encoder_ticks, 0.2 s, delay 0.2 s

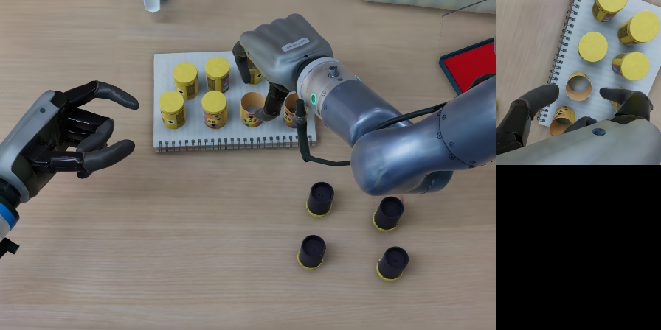R joints 81 -101 -6 -72 -21 49 -26, 447 -14 65, -9 22 -97, 93 36 0, 43, tips 16 50 143, 12 128 146, 1 82 87, -17 76 79, -36 79 73. L joints -33 -97 14 -79 78 82 -67, 334 116 204, 12 -93 35, 96 2 -29, 49, tips 12 44 143, 14 129 145, 21 79 98, 37 78 84, 54 84 80. Camera -8 2 879, 41 -1 -91, 0 -100 1
2966,898,1982,1227,1804,2601,1751,43,16,50,143,12,128,146,1,82,87,-17,76,79,-36,79,73,1671,942,2202,1145,2939,2980,1290,49,12,44,143,14,129,145,21,79,98,37,78,84,54,84,80

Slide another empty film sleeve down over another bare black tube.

2965,895,1981,1230,1802,2599,1752,51,16,50,143,12,128,146,1,82,87,-17,76,79,-36,79,73,1671,942,2202,1145,2939,2980,1290,55,12,45,143,14,128,145,21,79,98,37,78,84,54,84,80
